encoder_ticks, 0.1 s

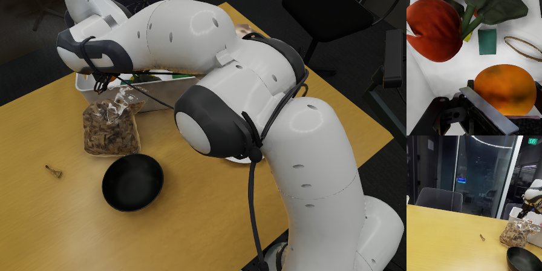R joints -1 40 5 -76 -5 129 -34, 794 35 110, 23 1 -97, -62 77 -14, 66. Camera 127 204 763, 37 -32 -87, -66 -75 0
2033,2503,2109,1188,1987,3521,1662,66

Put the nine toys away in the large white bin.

2030,2598,2110,1307,1976,3513,1620,25
